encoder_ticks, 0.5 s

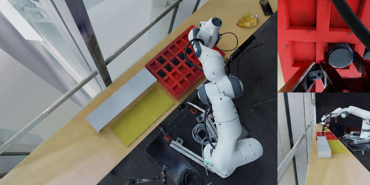R joints -22 68 -30 -58 41 124 -61, 629 -496 49, 13 1 -99, -7 100 0, 48. Camera 341 362 1466, 20 -19 -96, -67 -74 1
1792,2825,1706,1388,2518,3460,1359,48

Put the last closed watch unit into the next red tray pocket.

1790,2824,1710,1388,2518,3463,1358,63
